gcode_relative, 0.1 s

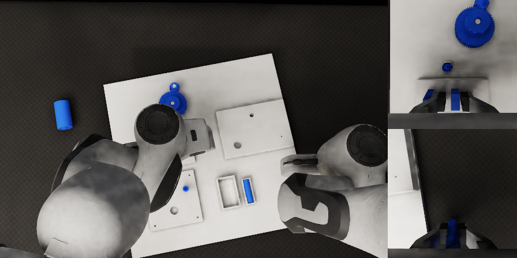R 428 -240 29, 0 0 -100, 3 -100 0, 15. L 461 92 27, 0 0 -100, 20 -98 0, 22. Camera 276 35 1121, 21 0 -98, 0 -100 0

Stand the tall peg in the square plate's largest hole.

T1 G91 G1 X-3.7 Y11.3 Z13.1 A0.0 B0.2 C1.7 S0.0
T2 G91 G1 X-0.3 Y-0.2 Z2.1 A0.0 B0.0 C0.0 S26.5
